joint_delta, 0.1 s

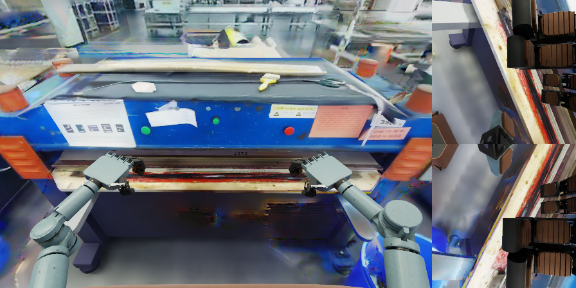R joints 117 -87 -71 -78 -113 -45 101, 544 -320 90, 8 -1 -100, -100 1 -8, 65, tips -75 -67 113, -89 -141 119, -66 -155 116, -14 -81 61, 6 -92 53. L joints -94 -96 -117 82 -90 -48 -71, 550 302 92, 9 1 -100, 100 -2 9, 65, tips -75 70 111, -85 144 115, -62 158 113, -12 83 62, 8 92 53. Torso joints 187. Base. Camera 53 0 678, 77 -1 -63, 0 -100 0

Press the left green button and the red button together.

R513494497494473497524504t500499500i500500500m500500500r500500500l500500500 L488498504506520506479505t500500500i500500500m500500500r500500500l500500501 B500500500
